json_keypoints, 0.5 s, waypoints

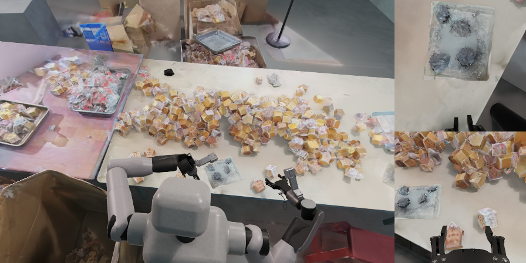R 361 -424 178, 74 32 -58, 39 -92 -1, 70. L 358 -11 72, 9 -21 -97, -84 -54 4, 16. Camera -116 -28 1276, 56 3 -83, 9 -100 2
{"right": {"points": [271.5, -462.3, 248.1, 343.3, -381.9, 178.6, 378.4, -465.2, 177.4]}, "left": {"points": [347.3, 13.8, 189.1, 342.7, -21.0, 72.9, 373.3, -1.3, 71.5]}}

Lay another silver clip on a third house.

{"left": {"points": [356.8, -89.9, 161.8, 342.9, -109.5, 42.7, 378.2, -99.0, 42.6]}}
